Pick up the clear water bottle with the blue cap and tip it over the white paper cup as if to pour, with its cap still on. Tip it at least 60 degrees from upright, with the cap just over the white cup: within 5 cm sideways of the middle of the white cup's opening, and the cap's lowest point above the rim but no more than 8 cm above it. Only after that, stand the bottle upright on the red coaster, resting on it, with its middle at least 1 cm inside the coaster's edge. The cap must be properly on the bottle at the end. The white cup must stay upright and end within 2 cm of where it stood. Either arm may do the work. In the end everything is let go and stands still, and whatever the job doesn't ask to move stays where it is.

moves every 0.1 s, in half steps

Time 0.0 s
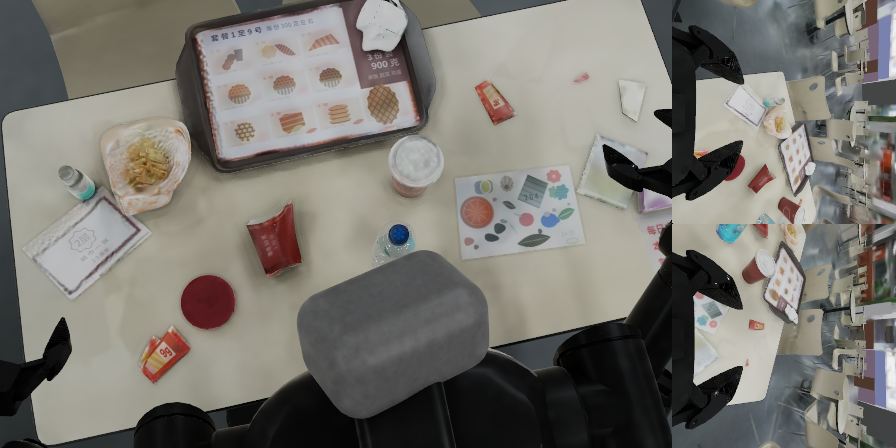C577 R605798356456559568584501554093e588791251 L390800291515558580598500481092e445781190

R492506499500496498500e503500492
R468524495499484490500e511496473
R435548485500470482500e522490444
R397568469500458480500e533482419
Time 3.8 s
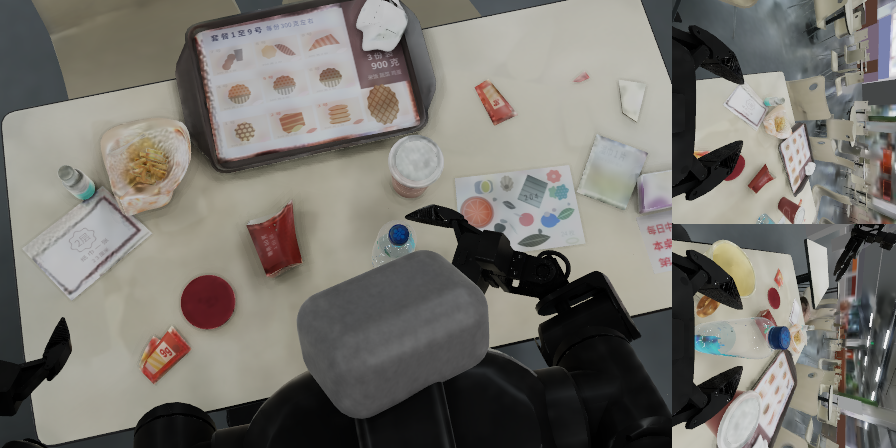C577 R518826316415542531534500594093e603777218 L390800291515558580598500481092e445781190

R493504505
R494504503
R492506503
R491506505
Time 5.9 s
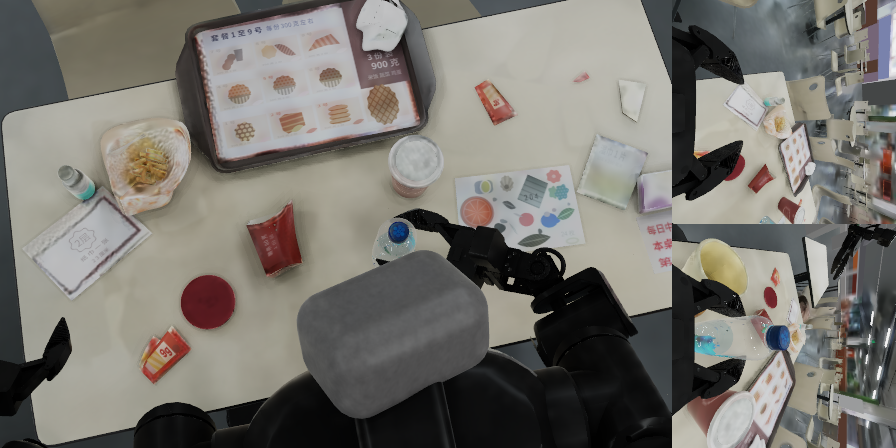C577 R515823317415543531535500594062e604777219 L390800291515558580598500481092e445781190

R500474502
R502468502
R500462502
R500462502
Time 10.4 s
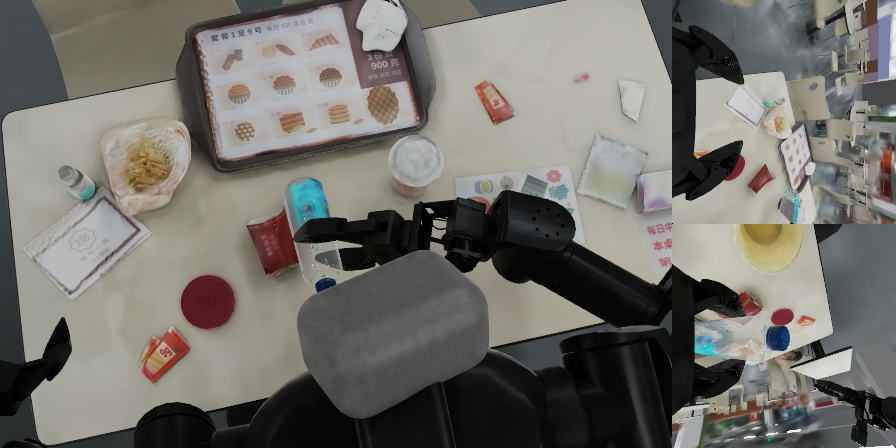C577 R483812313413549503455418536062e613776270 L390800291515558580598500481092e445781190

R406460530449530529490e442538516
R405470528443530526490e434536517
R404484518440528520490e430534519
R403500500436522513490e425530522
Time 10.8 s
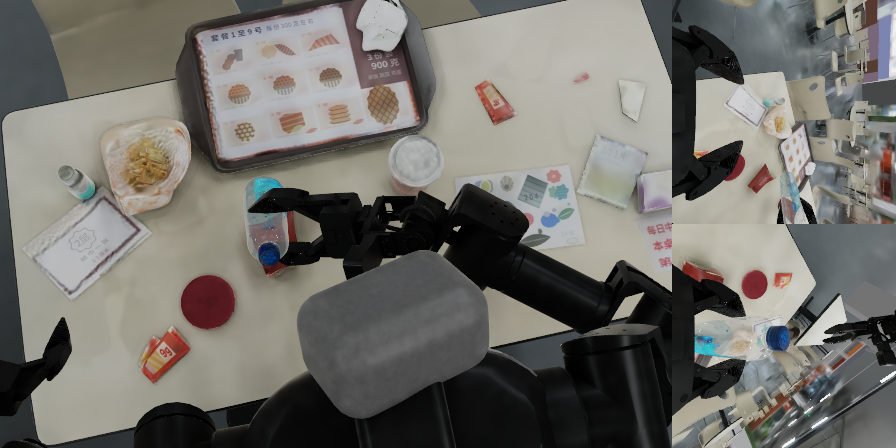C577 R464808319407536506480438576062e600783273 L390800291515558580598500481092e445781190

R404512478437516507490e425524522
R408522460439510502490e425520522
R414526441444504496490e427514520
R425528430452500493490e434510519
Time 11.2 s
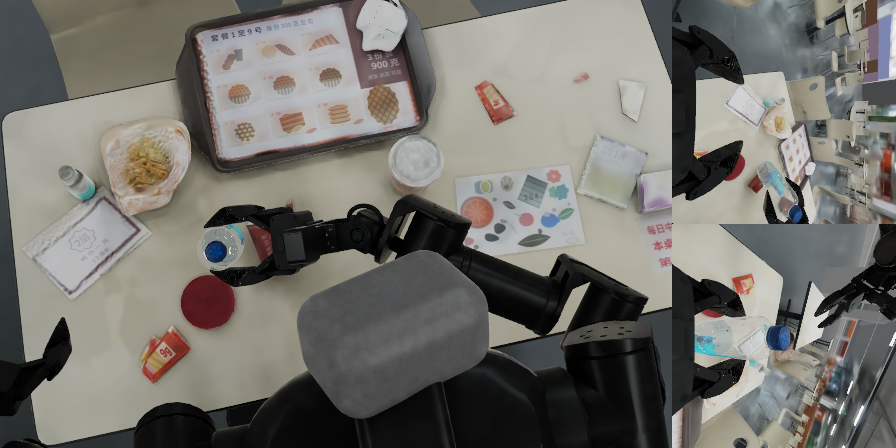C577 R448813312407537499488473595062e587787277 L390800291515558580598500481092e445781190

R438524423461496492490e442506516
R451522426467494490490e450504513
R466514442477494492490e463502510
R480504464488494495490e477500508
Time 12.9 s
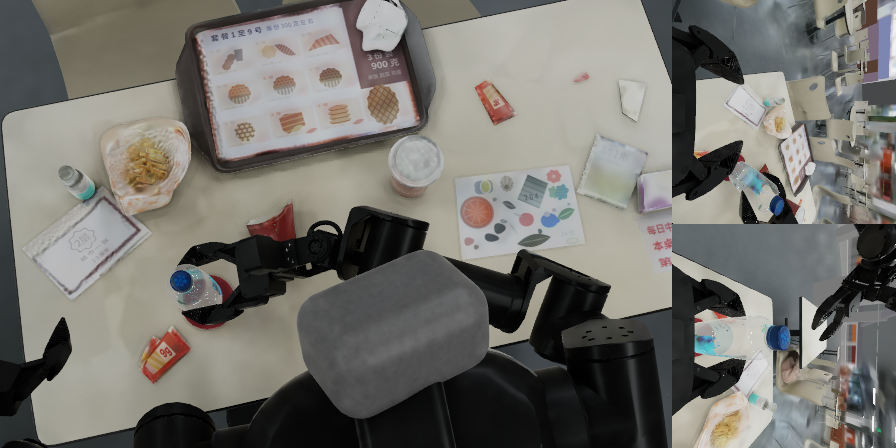C577 R437818296411542484483499598062e576788280 L390800291515558580598500481092e445781190

R500518500
R500518498
R500516496
R501514494
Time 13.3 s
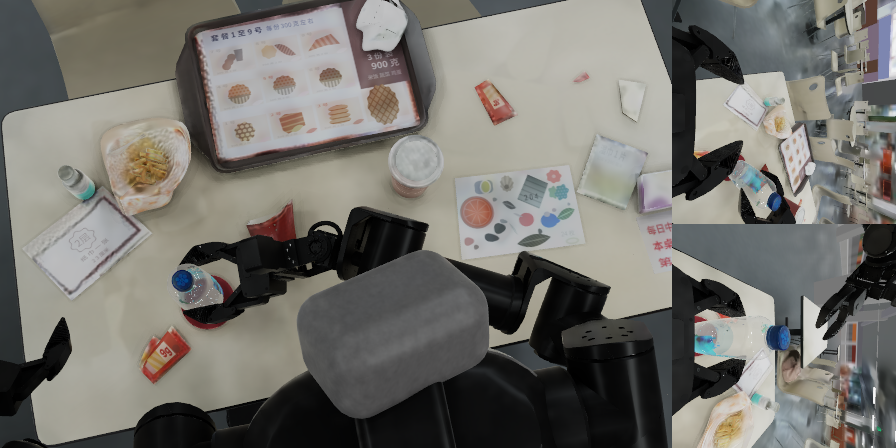C577 R437821297411542485483499599062e576788279 L390800291515558580598500481092e445781190

R501514494e505494513
R500514496e506494515
R502514500
R502514502
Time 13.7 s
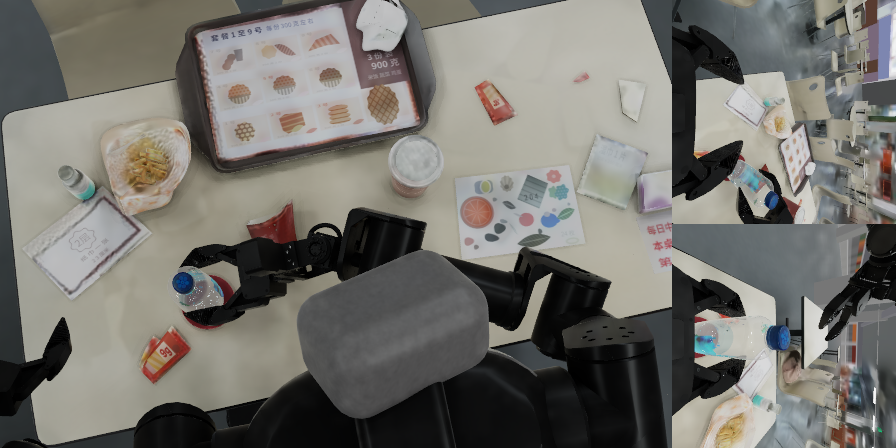C577 R437823296411542484483500598062e577788281 L390800291515558580598500481092e445781190

R502512498
R502514498
R502514498
R502516498e503494510
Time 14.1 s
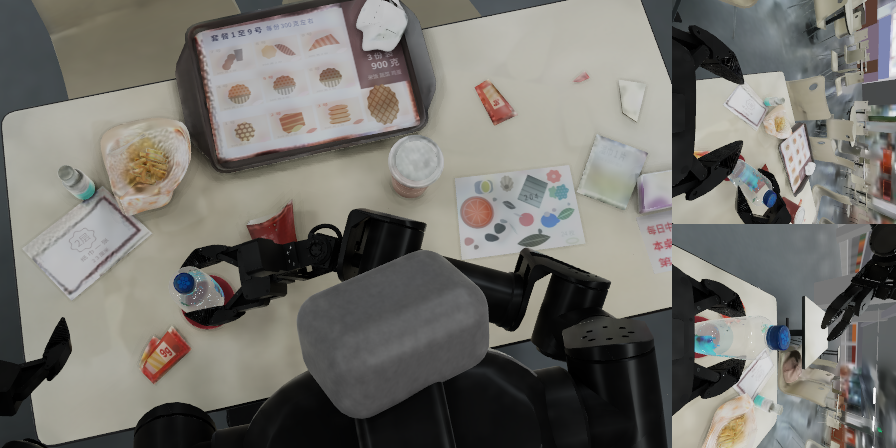C577 R437824296411542484483500599062e577788281 L390800291515558580598500481092e445781190

R500514498e503494512
R502512500
R502508500
R502504500
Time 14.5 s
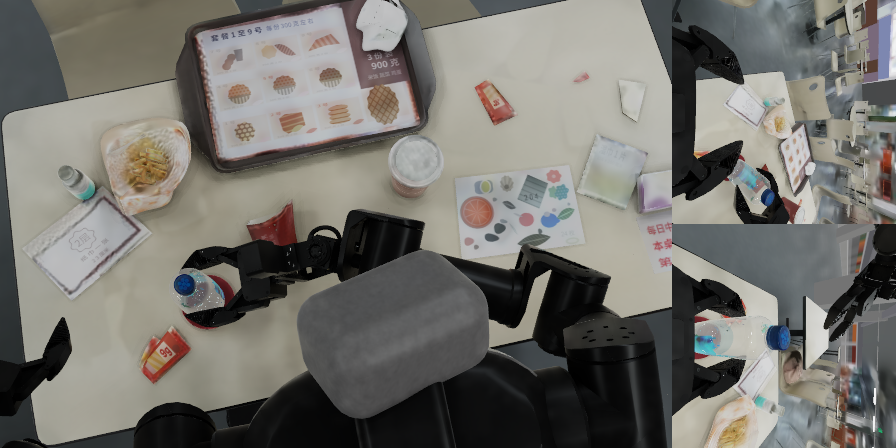C577 R437826296411542484483500598062e577787282 L390800291515558580598500481092e445781190

R502504500
R502504500
hold
hold
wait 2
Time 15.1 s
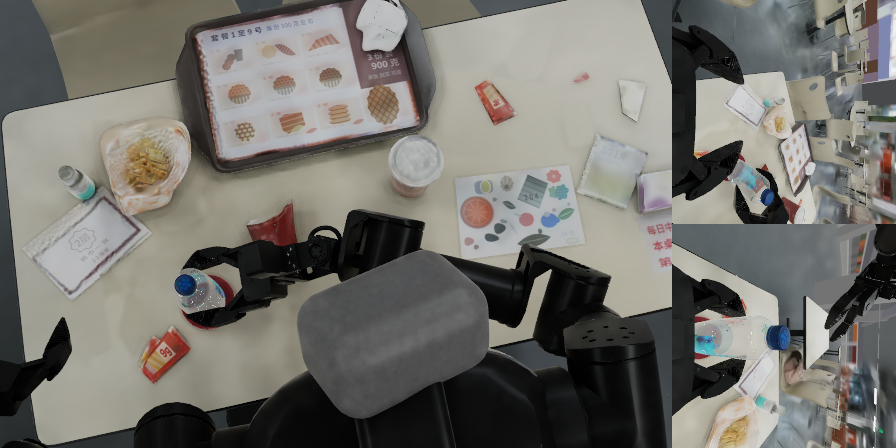C577 R437826296411542484483500598062e577787282 L390800291515558580598500481092e445781190

R500500500500500500532
R500500500500500500532
R502502500498500500526
R504502500498500500512
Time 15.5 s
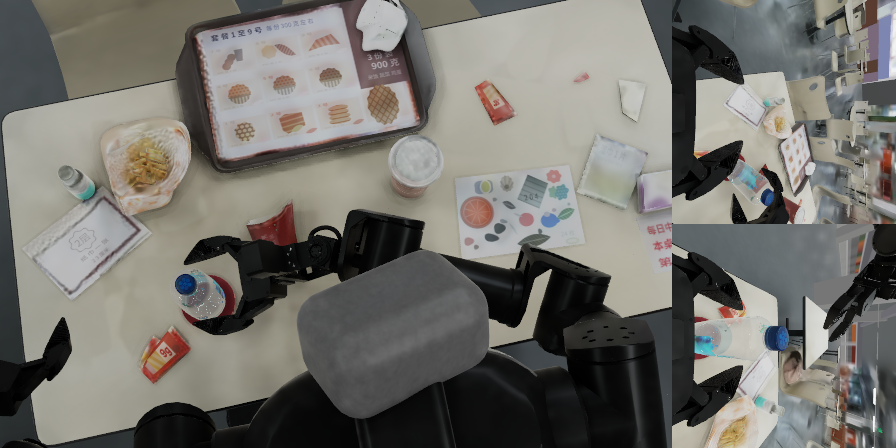C577 R437826296411542484483500598092e577787282 L390800291515558580598500481092e445781190

R512494503
R520486504
R522480504
R522480504e525490513
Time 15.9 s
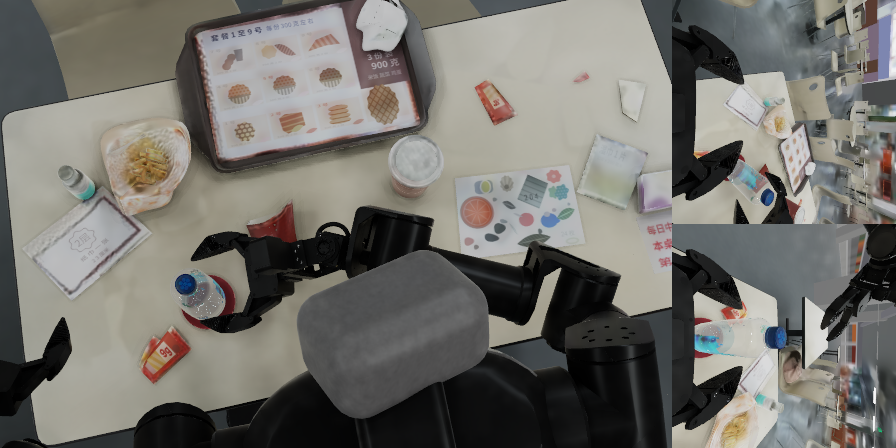C577 R440823297411542484483500598093e580786283 L390800291515558580598500481092e445781190

R524480505e525490513
R523482507
R522482504
R518484504
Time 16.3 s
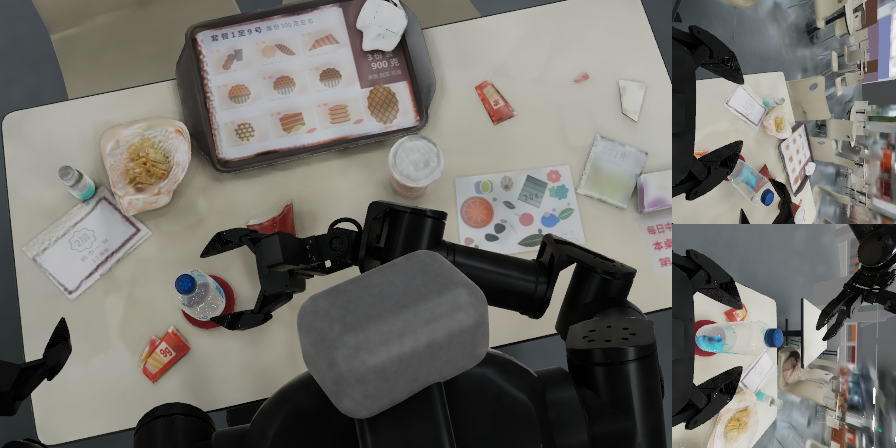C577 R444819297411542484483500598093e585785284 L390800291515558580598500481092e445781190

R520484504
R522482504
R523480507
R522480504
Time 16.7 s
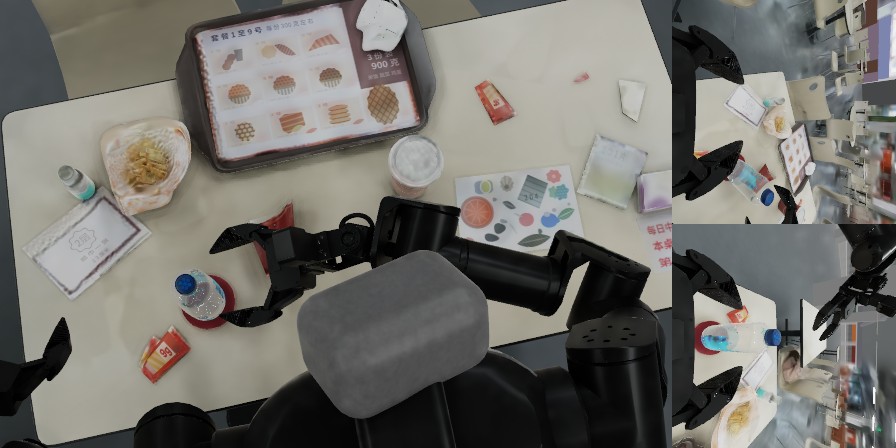C577 R448816298411542484483500598093e588783285 L390800291515558580598500481092e445781190

R522480504
R524480505
R524480505
R520484504
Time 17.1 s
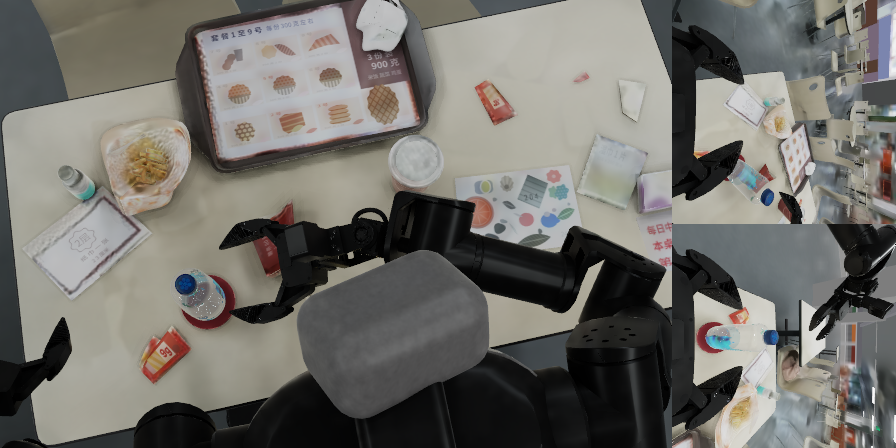C577 R453811299411542484483500598093e592782285 L390800291515558580598500481092e445781190

R510492501
hold
hold
hold
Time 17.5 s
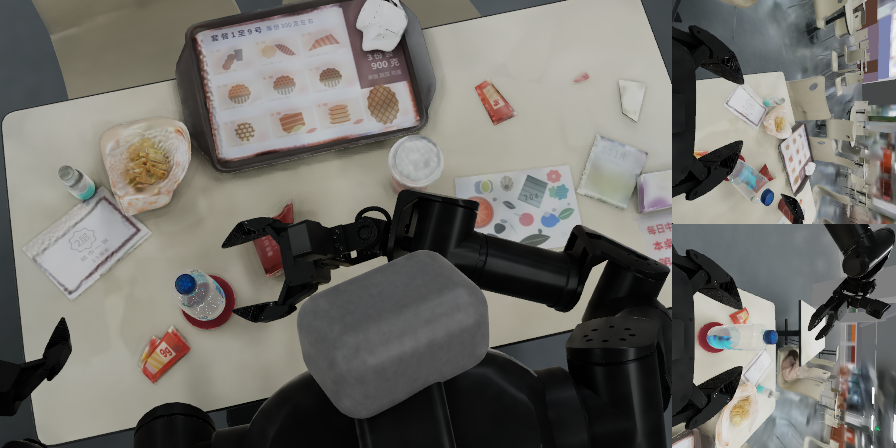C577 R453810299411542484483500598093e593781285 L390800291515558580598500481092e445781190

hold
hold
hold
hold
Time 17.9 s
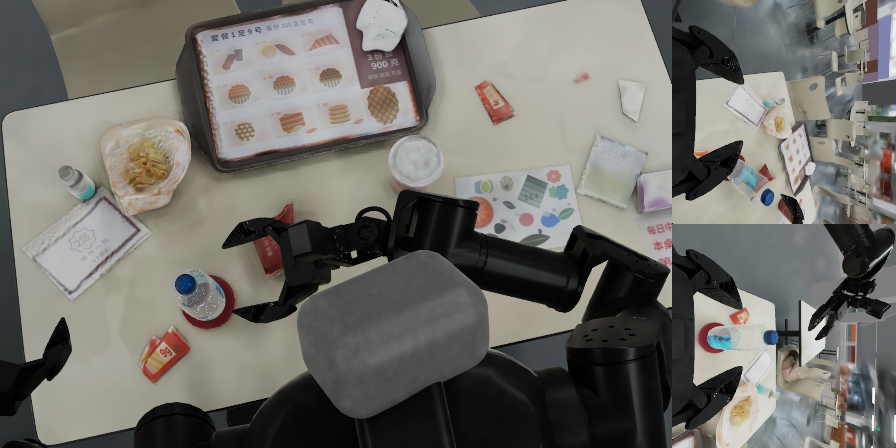C577 R454810299411542484483500598093e593782285 L390800291515558580598500481092e445781190

hold
hold
hold
hold
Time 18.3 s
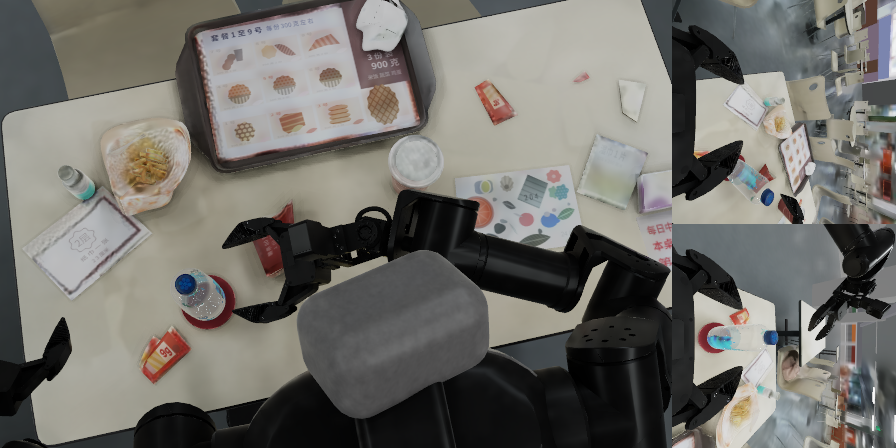C577 R454810299411542484483500598093e593782285 L390800291515558580598500481092e445781190

hold
hold
hold
hold
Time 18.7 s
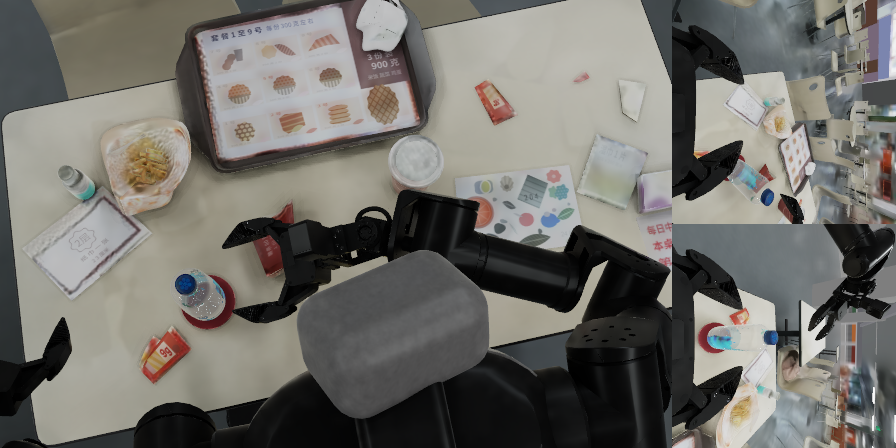C577 R454810299411542484483500598093e593782285 L390800291515558580598500481092e445781190

done
